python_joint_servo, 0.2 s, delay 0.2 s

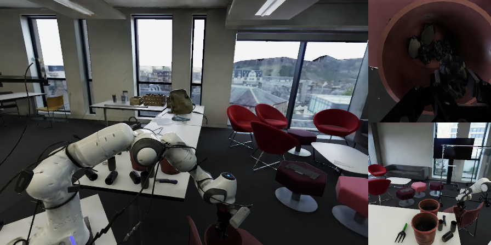R joints -20 64 -1 -80 1 143 -123, 652 -252 -87, -1 -1 -100, -98 -21 2, 38. Camera 38 -740 735, 56 78 -28, 82 -57 3
arm.servo_j([-0.350, 1.115, -0.012, -1.396, 0.011, 2.498, -2.142])
arm.gripper.move(0.038)

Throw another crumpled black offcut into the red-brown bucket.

arm.servo_j([-0.363, 1.194, 0.003, -1.267, 0.015, 2.451, -2.168])
arm.gripper.move(0.064)
